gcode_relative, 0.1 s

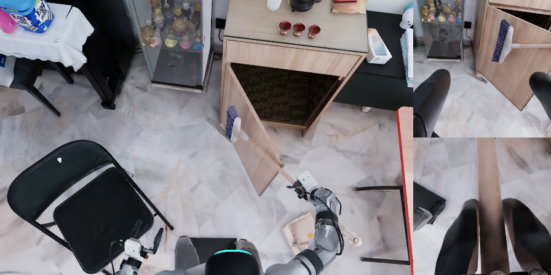R 310 -318 736, 37 18 -91, 56 -83 6, 18. L 165 242 811, 91 -33 -23, -29 -94 18, 69. Camera 75 39 1869, 37 1 -93, 0 -100 -1

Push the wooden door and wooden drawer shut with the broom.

T1 G91 G1 X-0.2 Y-1.3 Z0.4 A0.0 B0.0 C0.0 S0.0
T2 G91 G1 X0.0 Y0.0 Z0.0 A0.0 B0.0 C0.0 S69.2
